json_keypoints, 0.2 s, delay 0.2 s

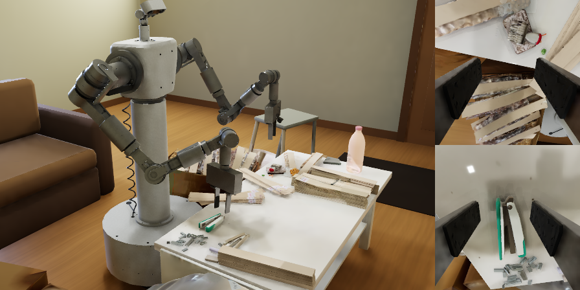R 421 -178 58, -3 -7 -100, 89 -45 1, 55. L 484 420 189, 1 0 -100, -2 -100 0, 55. Camera 949 -1676 912, -32 88 -34, 94 34 0
{"right": {"points": [424.2, -169.4, 177.3, 387.3, -161.7, 57.4, 454.0, -195.1, 58.0]}, "left": {"points": [483.0, 421.0, 309.2, 482.9, 383.0, 189.3, 484.3, 457.9, 189.0]}}

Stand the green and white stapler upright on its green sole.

{"right": {"points": [424.3, -174.7, 154.8, 391.3, -169.7, 35.1, 448.9, -198.5, 35.4]}, "left": {"points": [484.6, 420.1, 309.9, 485.0, 382.6, 190.1, 486.1, 456.2, 189.7]}}
